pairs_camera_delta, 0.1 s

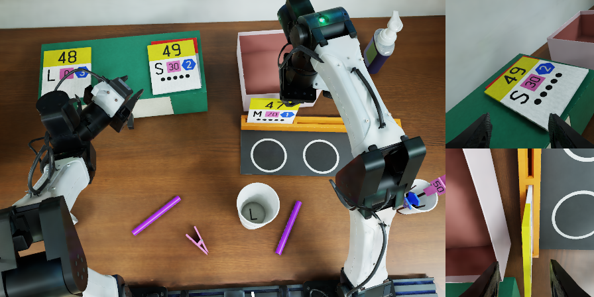R 151 -119 824, -3 28 96, -5 96 -28, 35. L -198 -135 810, 56 -67 48, 74 67 7, 41. Camera 897, 1 -36 -93

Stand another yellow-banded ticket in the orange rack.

R: position x=+0 y=+0 z=+0 grip=+1 | L: position x=-29 y=-28 z=+1 rotation rx=-3.3 ry=-1.9 rz=-7.6 grip=+1
